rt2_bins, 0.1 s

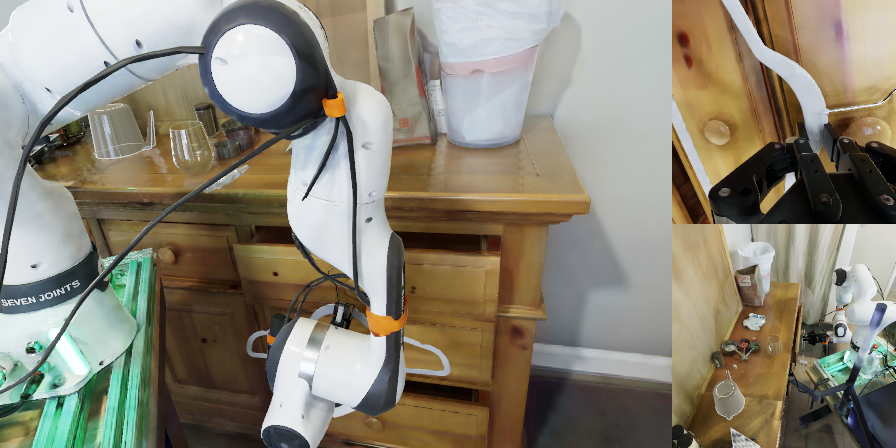R 414 106 -233, 53 83 -16, 26 2 97, 21. Camera 218 -589 346, 24 85 -46, 94 -32 -10

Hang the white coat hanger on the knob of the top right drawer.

0 131 127 124 128 128 128 255
